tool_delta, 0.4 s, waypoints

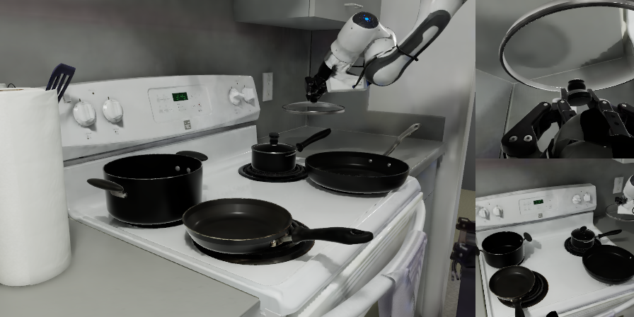R 263 129 1412, -26 67 70, -93 1 -36, 34. Camera 335, 0 24 97, 100 0 0

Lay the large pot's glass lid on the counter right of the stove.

R446366606509500510466
